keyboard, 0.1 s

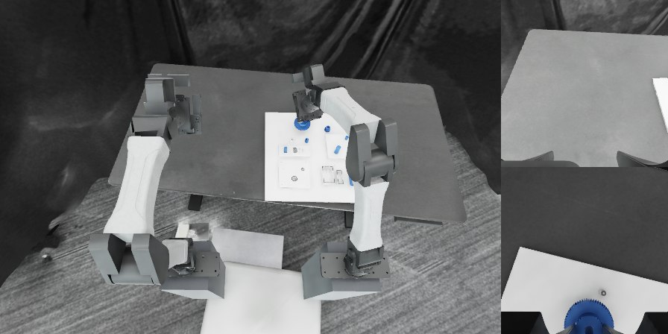R 185 812 621, -12 86 50, 97 0 22, 29. L -193 641 476, 2 66 75, 100 1 -3, 74. Camera 871, -1 88 47, 100 1 0

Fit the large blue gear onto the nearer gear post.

R> a1 f7 k1 x29
